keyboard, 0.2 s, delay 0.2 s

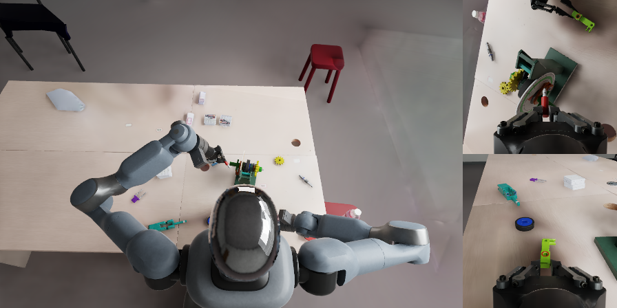R 74 1220 387, -82 52 23, 27 -1 96, 16. L -19 1008 576, 47 86 19, -82 51 -27, 11. Camera 1247, 1 85 52, 100 -1 0

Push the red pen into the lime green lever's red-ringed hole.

R> a1 r22 w8 k2 q1 l1 x16 L> d6 r9 s9 i2 e4 j2 x11
